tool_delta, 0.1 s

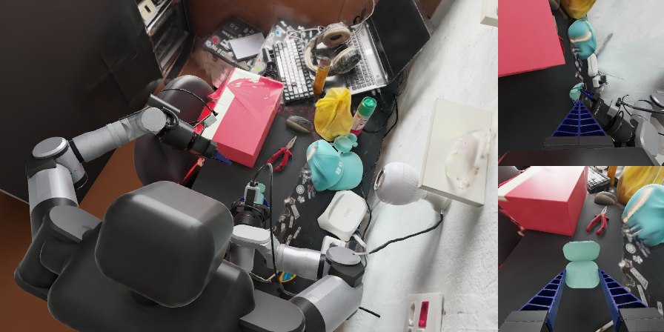R 19 1065 358, 13 62 77, 99 0 -16, 62. L -65 954 445, 81 55 -17, 45 -79 -41, 0. Camera 1138, 0 91 41, 100 0 0

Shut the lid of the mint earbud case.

R502502498500501500487 L510489559510492480500
